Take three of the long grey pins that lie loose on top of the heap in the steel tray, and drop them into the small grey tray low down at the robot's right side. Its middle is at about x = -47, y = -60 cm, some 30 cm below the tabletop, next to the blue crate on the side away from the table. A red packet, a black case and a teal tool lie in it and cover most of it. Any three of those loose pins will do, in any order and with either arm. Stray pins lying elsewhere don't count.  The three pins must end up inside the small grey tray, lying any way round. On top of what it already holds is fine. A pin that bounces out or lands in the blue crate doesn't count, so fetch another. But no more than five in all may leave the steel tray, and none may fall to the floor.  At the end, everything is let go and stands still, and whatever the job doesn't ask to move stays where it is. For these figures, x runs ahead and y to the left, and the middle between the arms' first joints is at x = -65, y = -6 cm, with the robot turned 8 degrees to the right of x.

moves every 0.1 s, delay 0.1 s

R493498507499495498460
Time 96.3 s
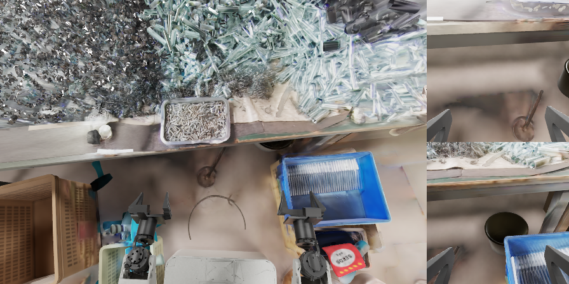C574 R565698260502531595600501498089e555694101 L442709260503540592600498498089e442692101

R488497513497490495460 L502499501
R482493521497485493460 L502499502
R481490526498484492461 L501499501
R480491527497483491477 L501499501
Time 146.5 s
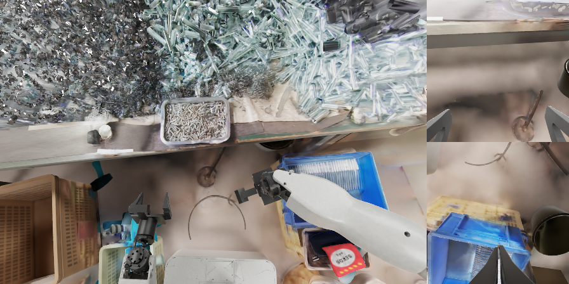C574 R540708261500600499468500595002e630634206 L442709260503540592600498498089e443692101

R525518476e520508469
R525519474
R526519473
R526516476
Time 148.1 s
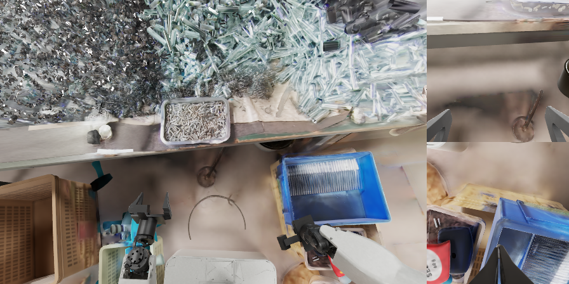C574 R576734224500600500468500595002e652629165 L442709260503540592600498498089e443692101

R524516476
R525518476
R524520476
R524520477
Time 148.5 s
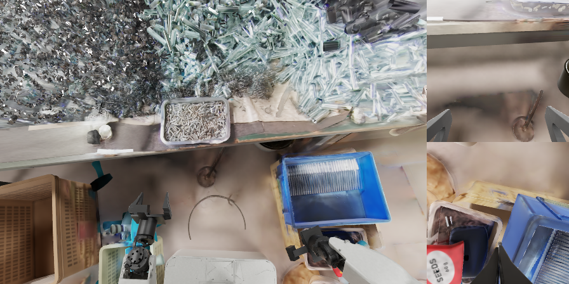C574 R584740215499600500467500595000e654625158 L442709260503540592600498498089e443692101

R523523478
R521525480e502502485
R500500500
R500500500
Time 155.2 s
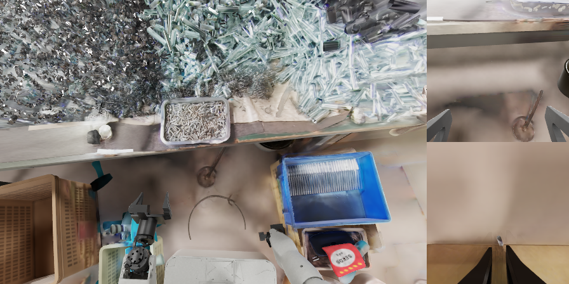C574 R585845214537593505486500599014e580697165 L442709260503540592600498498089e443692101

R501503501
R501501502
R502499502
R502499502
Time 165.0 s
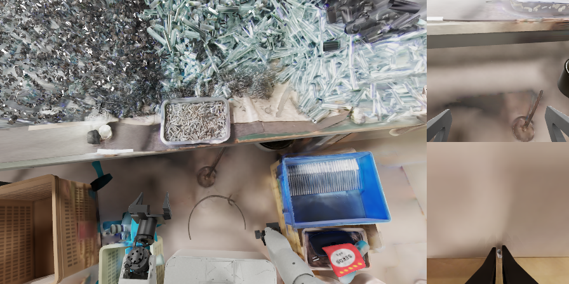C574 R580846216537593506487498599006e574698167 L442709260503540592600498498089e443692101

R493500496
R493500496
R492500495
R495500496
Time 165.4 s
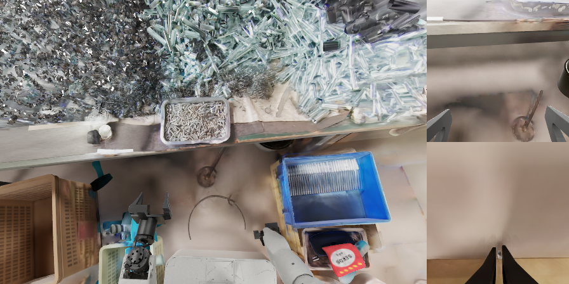C574 R579845216538592506487498599006e574698166 L442709260503540592600498498089e443692101

R496501497
R499501497
R498501497
R498501497
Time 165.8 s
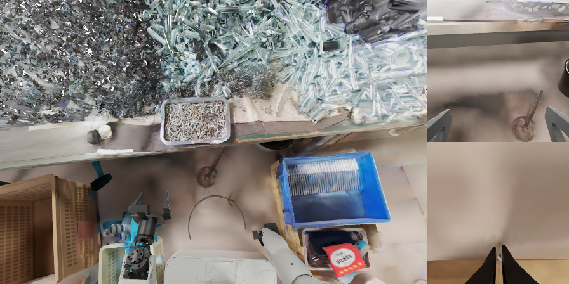C574 R577845216537593506487498599006e574698166 L442709260503540592600498498089e443692101

R499501498
R499501497
hold
hold
hold
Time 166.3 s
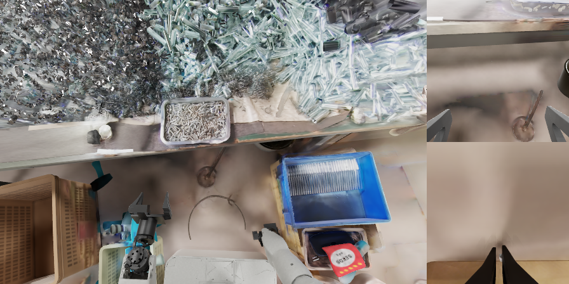C574 R577846215538592506487499599006e574698166 L442709260503540592600498498089e443692101

hold
hold
R504499502500500500508
R507498502500500500508
R507498501500500500505
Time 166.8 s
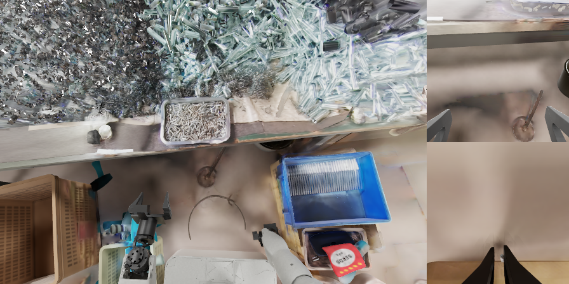C574 R577846215537593506487499599013e574698166 L442709260503540592600498498089e443692101

R508499501
R512500501
R512500502
R508499502
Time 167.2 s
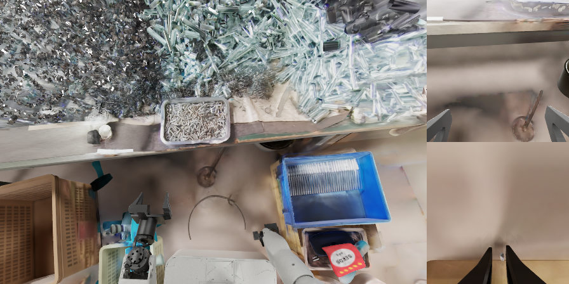C574 R578846215537593506486499599014e575698166 L442709260503540592600498498089e443692101

R509500502
R509500502
R506500501
R503500502
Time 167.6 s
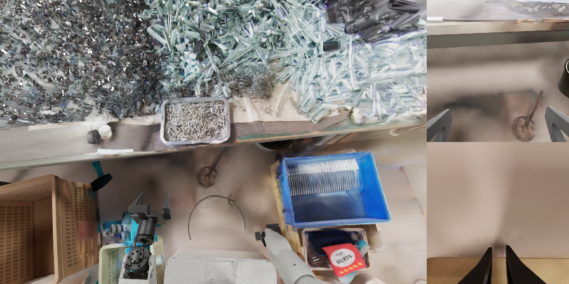C574 R581846214537593505486500599014e576698166 L442709260503540592600498498089e443692101

R503500502
R502500502
R502500501
hold
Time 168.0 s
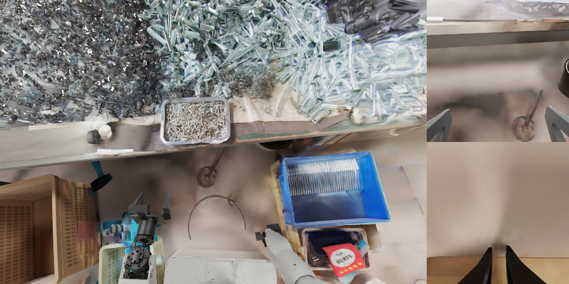C574 R581846214537593505486500599014e576698166 L442709260503540592600498498089e443692101

hold
hold
R501499504500500500506
R501499507500500500506
R504499507
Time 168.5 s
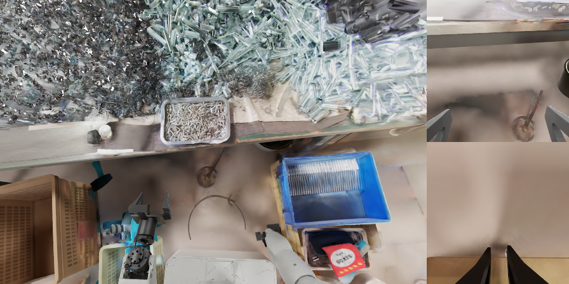C574 R582846215537593505486500599017e576698166 L442709260503540592600498498089e443692101

R507499507
R504500504
R505501503
R505502502
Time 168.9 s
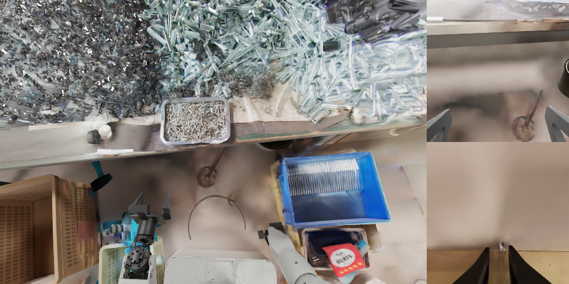C574 R585846216538592505486500599019e575698167 L442709260503540592600498498089e443692101

R503501502
R503501502
R503502502
R504502502
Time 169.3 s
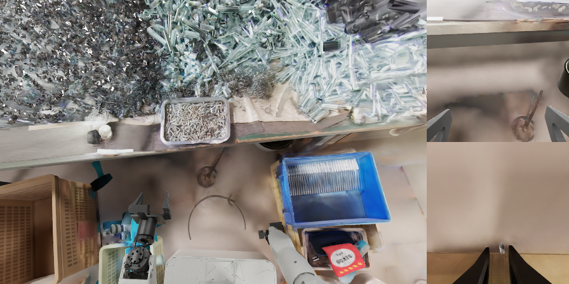C574 R585847216538593505486501599019e574698168 L442709260503540592600498498089e443692101

R504502502
R500500500500500500500
R500500500500500500500
R496500501
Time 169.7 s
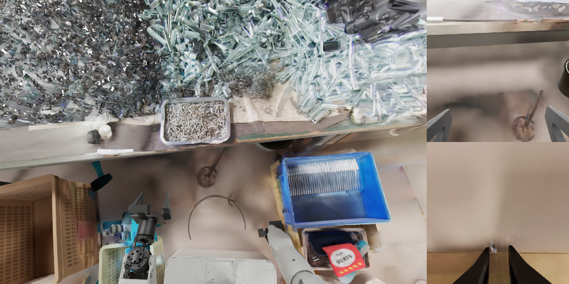C574 R584846218537593505486500599019e572698169 L442709260503540592600498498089e443692101

hold
R502500499
hold
R502499498
R502498498499501499500
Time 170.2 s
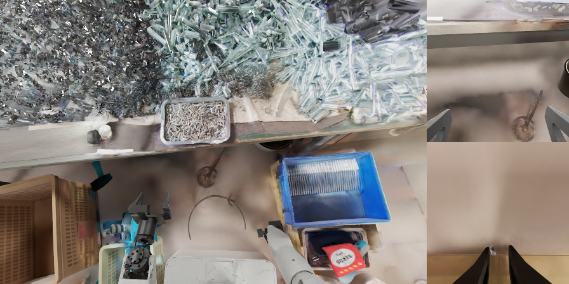C574 R584846218537593506485499599019e572698169 L442709260503540592600498498089e443692101

R504499497
R503499497
R503500497
R505500497
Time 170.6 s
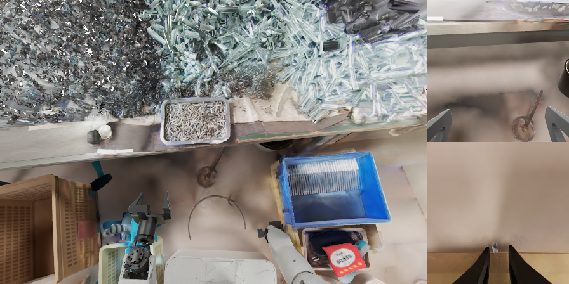C574 R584846218537593506486500599019e574698168 L442709260503540592600498498089e443692101

R503501498
R502501499
hold
R502500499
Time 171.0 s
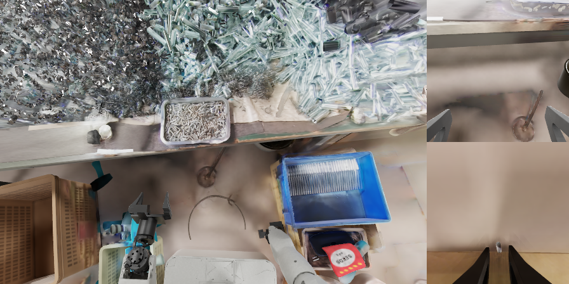C574 R585846217537593505486500599019e574698168 L442709260503540592600498498089e443692101

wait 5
R501501500
R500501500500500500486
R501500500500500500486
hold
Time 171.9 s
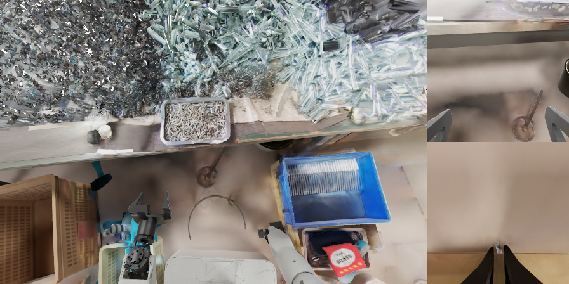C574 R585847217537593506486500599007e573698168 L442709260503540592600498498089e443692101

hold
hold
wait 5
R499499500
R498498500
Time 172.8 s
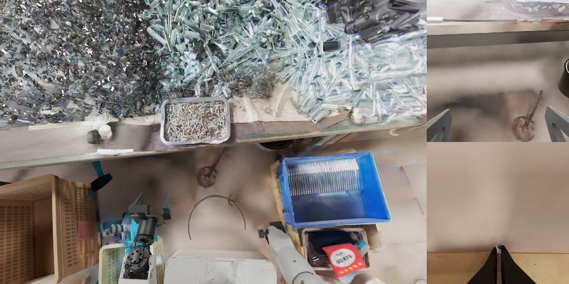C574 R585846217537593505486500599004e574698168 L442709260503540592600498498089e443692101

R496495499
R492494499
R487494499
R486494499
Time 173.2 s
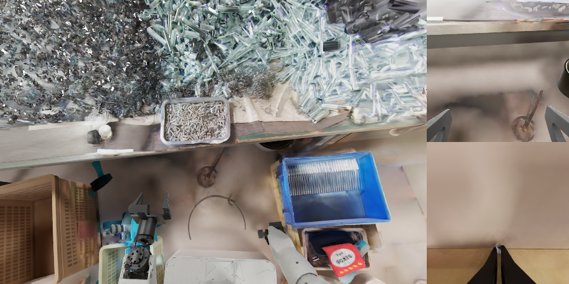C574 R584845217538593505487500599004e577697167 L442709260503540592600498498089e443692101

R486495499
R491497500
R490495499
R486492499
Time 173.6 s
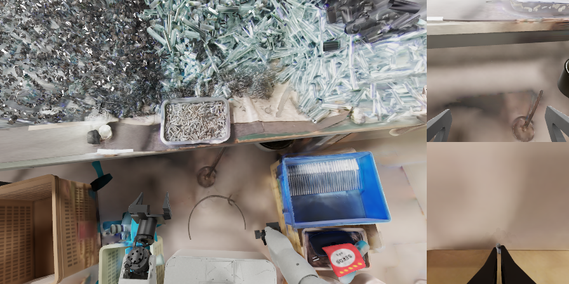C574 R580843216537593504488500599004e579697166 L442709260503540592600498498089e443692101

R489494500
R494498501
R498499501
hold
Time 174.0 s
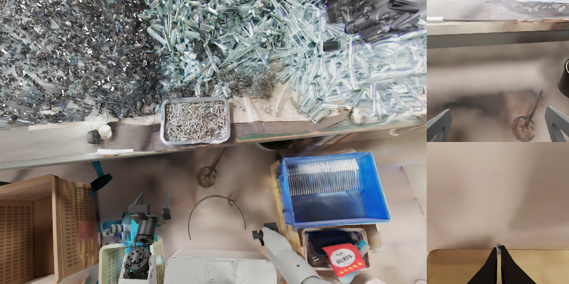C574 R576841216537593505487500599004e581697165 L442709260503540592600498498089e443692101

hold
hold
R498500501
R498500500
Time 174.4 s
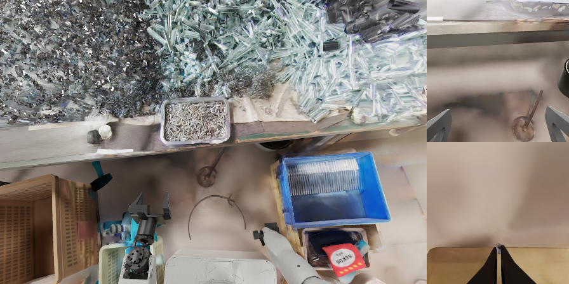C574 R577841216537593505487500599004e584696165 L442709260503540592600498498089e443692101

R495491500
R494481500
R490464500
R492452499
R492444499
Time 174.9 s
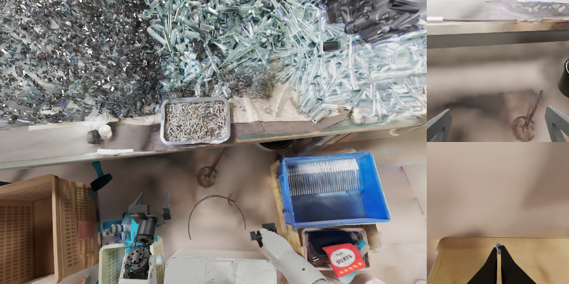C574 R572832215537593504487501599004e591693163 L442709260503540592600498498089e443692101

R492443499
R493443497500498504500e545477489
R496443499500496507500e545475486
R502444493499495509500
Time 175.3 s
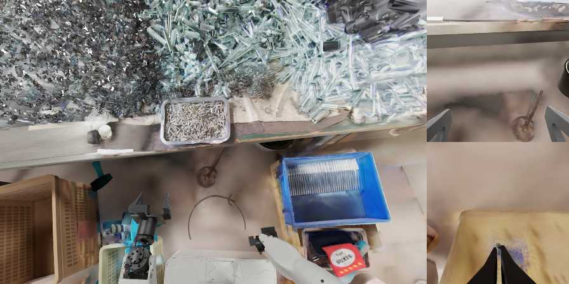C574 R567810213534594504485501599004e609685160 L442709260503540592600498498089e443692101

R507447481496494510500
R511447480496494510500
R511445481497495510500e545461478
R510442484498495511500e542459478
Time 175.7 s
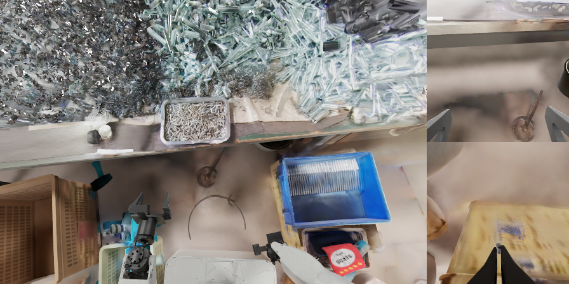C574 R567789208520598503477502597004e626672154 L442709260503540592600498498089e443692101

R509444481497494511500
R519451475495494511500
R528457481496495509500
R526469491499497506500e527459488
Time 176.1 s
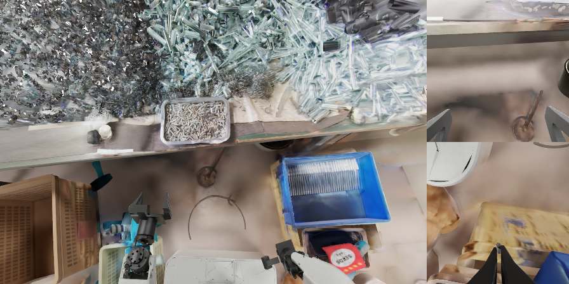C574 R570768200503600499469501595004e641655147 L442709260503540592600498498089e443692101

R533482494500498503500e521465490
R536491495
R534496491
R535499494
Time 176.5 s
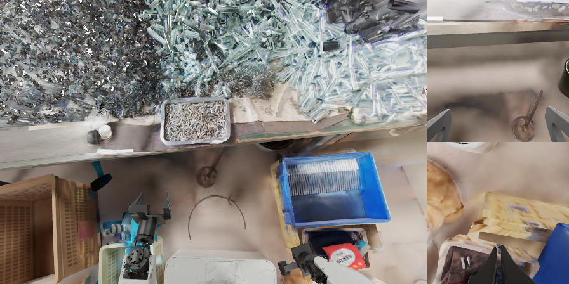C574 R581762199500600500468500595004e648643143 L442709260503540592600498498089e443692101

R539500498
R537501500
R531508499
R520513499
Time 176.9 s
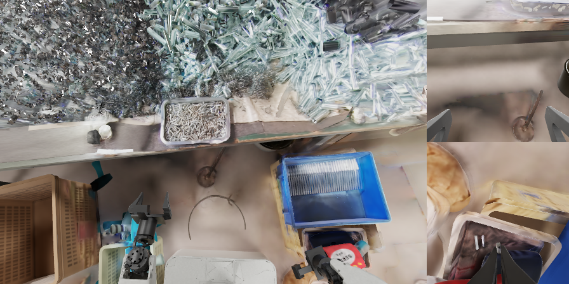C574 R595763197501600500468500595004e652635142 L442709260503540592600498498089e443692101

R513515499
R507513500
R505510500
R504508500
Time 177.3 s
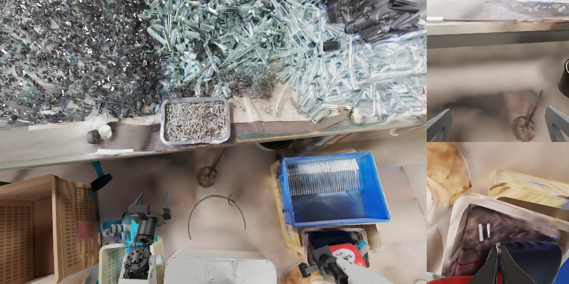C574 R601767197502600500468500595004e652635141 L442709260503540592600498498089e443692101

R503506500
R500506500
R498508500
R498509500
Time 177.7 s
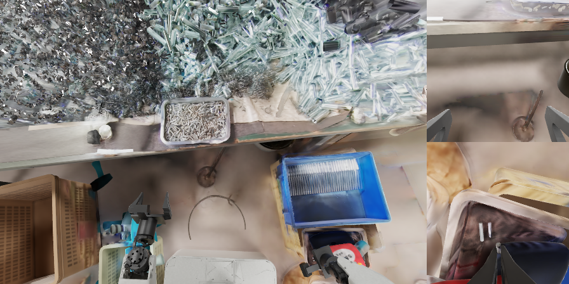C574 R603770197502600500468500595004e651636141 L442709260503540592600498498089e443692101

R498509499
R498505500500500501512
R498502500500500501512
R498501501500500501508
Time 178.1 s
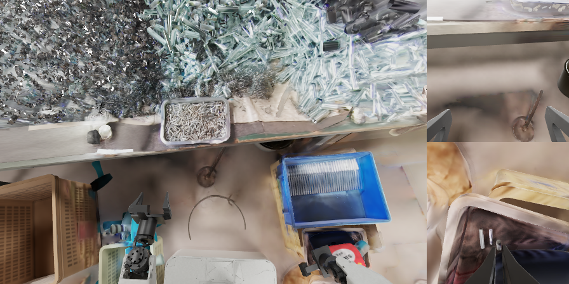C574 R603772196501600500468501595014e651638141 L442709260503540592600498498089e443692101

R498501501
R498501501
R498500501
hold
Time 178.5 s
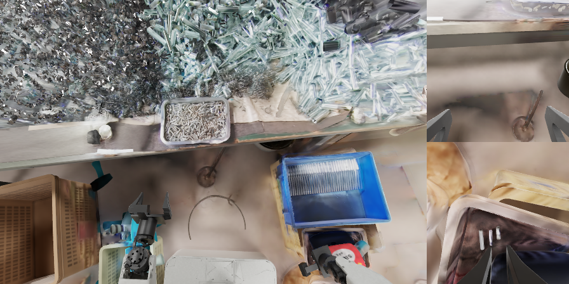C574 R602772196501600500468501595015e651638141 L442709260503540592600498498089e443692101

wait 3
R500490501
R500480500
R499464501500500500525
R504452503500500499525
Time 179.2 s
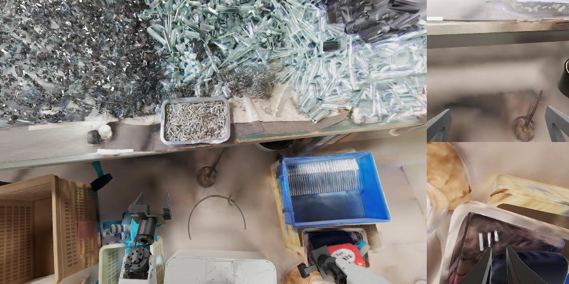C574 R600768196499600500468500595020e652635141 L442709260503540592600498498089e443692101

R502447506500500499540
R501447505500500498540
R499455506500500499540
R498462505500500499521
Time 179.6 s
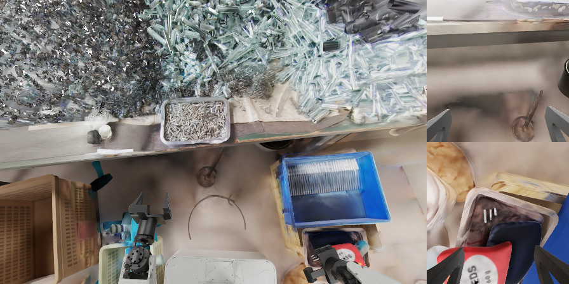C574 R598747197499600499468500595082e656621141 L442709260503540592600498498089e443692101

R501479503500500499508
R502492501
R502499499
hold
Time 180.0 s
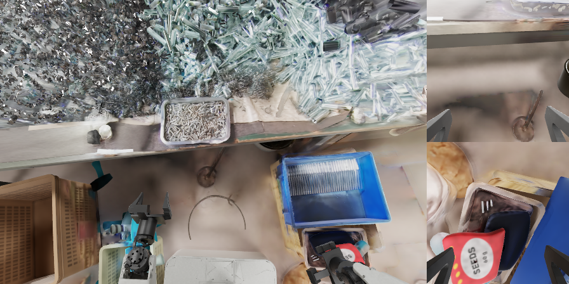C574 R599742199500600500468500595089e657615142 L442709260503540592600498498089e443692101

hold
hold
hold
hold
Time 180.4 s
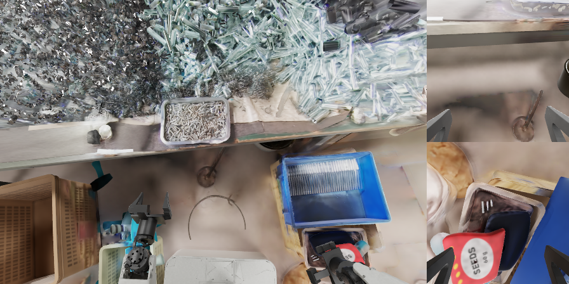C574 R599742199500600500468500595089e657615142 L442709260503540592600498498089e443692101

hold
hold
hold
hold
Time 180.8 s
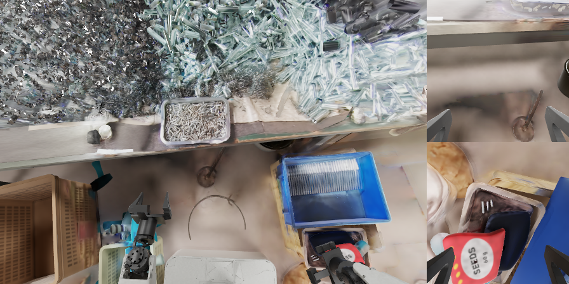C574 R599742199500600500468500595089e657615142 L442709260503540592600498498089e443692101

hold
hold
hold
hold
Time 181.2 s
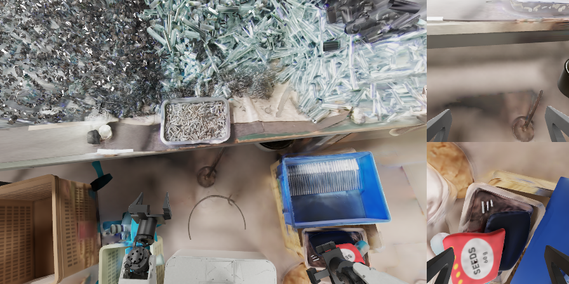C574 R599742199500600500468500595089e657615142 L442709260503540592600498498089e443692101

done
